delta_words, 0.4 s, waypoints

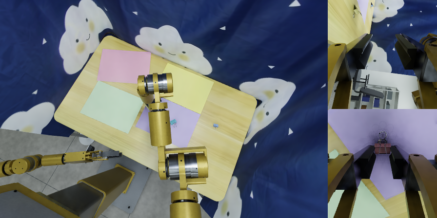R -52 858 201, 3 100 1, 56 -1 -83, 22. L -209 797 -18, 100 0 9, -2 -99 15, 36. Camera 893, 1 97 24, 100 -1 0

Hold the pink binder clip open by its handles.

R left 21 up 51 near 20 tipaway 1 close 5 L right 0 close 1
